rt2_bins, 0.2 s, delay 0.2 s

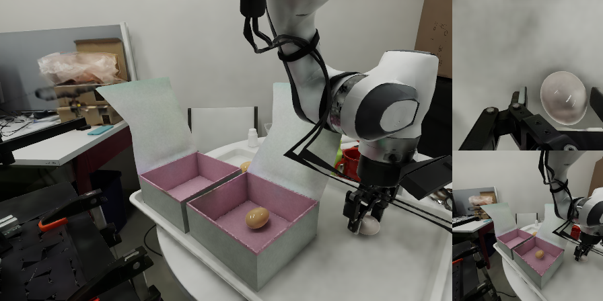R 629 -239 22, -1 5 -100, -97 22 2, 66. Camera 142 -382 390, 59 71 -39, 75 -66 -6

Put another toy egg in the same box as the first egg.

0 128 128 128 128 128 128 51
